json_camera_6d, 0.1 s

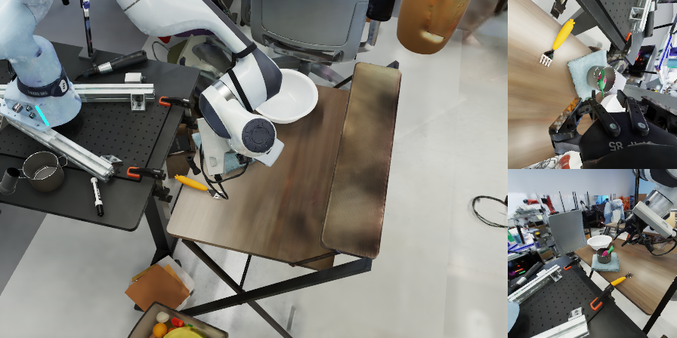R -47 -86 1345, -17 -6 98, -20 -98 -10, 49. Camera 1220, 1 -57 -83
{"arm": {"position": [-0.047, -0.086, 1.345], "rotation": [-0.965, 0.211, -0.154, -0.198, -0.975, -0.095], "gripper": 0.049}}

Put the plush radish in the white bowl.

{"arm": {"position": [-0.049, -0.088, 1.365], "rotation": [-0.936, 0.283, -0.210, -0.271, -0.959, -0.084], "gripper": 0.049}}
